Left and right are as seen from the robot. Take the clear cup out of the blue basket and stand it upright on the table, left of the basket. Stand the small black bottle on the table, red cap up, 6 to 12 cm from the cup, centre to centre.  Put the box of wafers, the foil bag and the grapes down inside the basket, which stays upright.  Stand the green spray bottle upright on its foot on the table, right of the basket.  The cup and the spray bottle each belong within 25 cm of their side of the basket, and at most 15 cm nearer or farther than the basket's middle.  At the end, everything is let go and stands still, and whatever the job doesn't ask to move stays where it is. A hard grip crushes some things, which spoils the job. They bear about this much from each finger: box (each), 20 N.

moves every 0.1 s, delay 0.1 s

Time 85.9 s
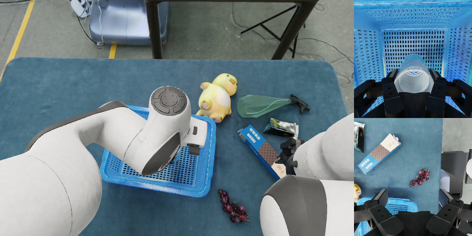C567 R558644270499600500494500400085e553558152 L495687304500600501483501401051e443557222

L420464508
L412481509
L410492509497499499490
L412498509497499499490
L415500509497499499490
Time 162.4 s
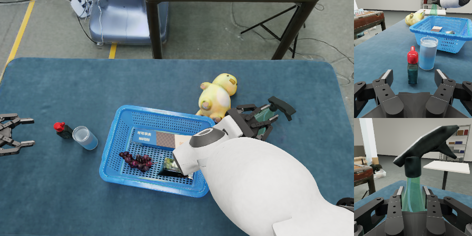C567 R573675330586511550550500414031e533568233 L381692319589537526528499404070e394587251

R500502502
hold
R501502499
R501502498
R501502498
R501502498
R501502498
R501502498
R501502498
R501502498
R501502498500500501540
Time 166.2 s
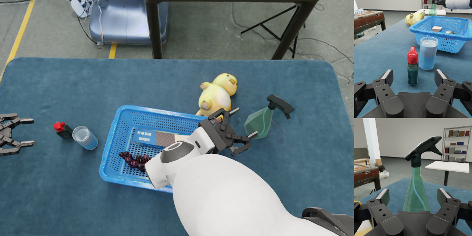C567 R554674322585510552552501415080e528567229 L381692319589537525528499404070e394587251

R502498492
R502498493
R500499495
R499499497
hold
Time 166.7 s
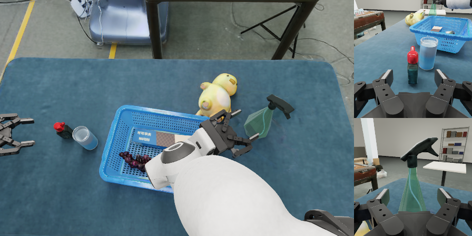C567 R555673320586510550550500414080e528567229 L381692319589537525528499404070e394587251

hold
hold
hold
hold
hold
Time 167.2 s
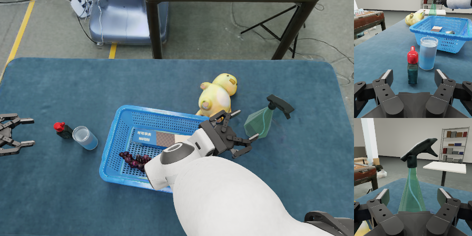C567 R555673320586510550551499414080e528566228 L381692319589537525528499404070e394587251

hold
hold
hold
hold
hold
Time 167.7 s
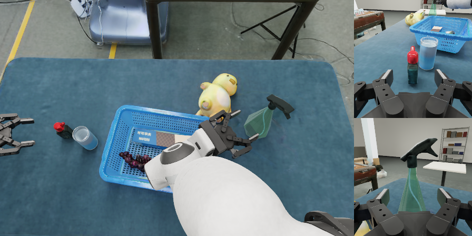C567 R555673320586510550551499414080e528566228 L381692319589537525528499404070e394587251

hold
hold
hold
hold
hold
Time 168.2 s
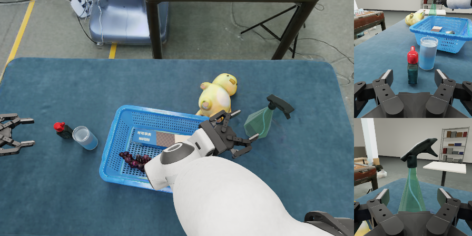C567 R555673320586510550551499414080e528566228 L381692319589537525528499404070e394587251

done
